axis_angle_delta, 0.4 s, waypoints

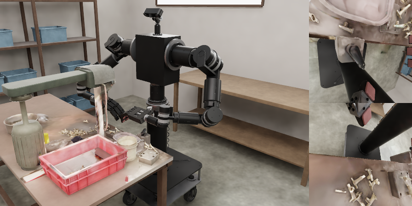R 287 -271 110, -89 42 -16, 43 72 -55, 117, tips -37 84 168, 65 208 225, 63 235 200, 61 254 168. L 264 63 109, -86 -49 -14, -48 73 49, 117, tips -31 -92 164, 50 -216 211, 44 -241 184, 45 -259 152. Base. Camera 1499 1409 924, -67 -66 -34, -70 71 0

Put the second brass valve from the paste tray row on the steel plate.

right position: -0.4 -0.1 0.1; rotation: 0.36 0.05 -0.93 0.1; thumb: 0.0 0.0 -0.1; index: 0.0 0.0 0.0; middle: 0.0 0.0 0.0; ring: 0.0 0.0 0.0
left position: -0.4 0.2 0.2; rotation: -0.02 0.99 0.16 0.1; gripper: 11.7; thumb: 0.0 0.0 0.0; index: 0.0 0.0 0.0; middle: 0.0 0.0 0.0; ring: 0.0 0.0 0.0
base: 0.0 0.0 0.0
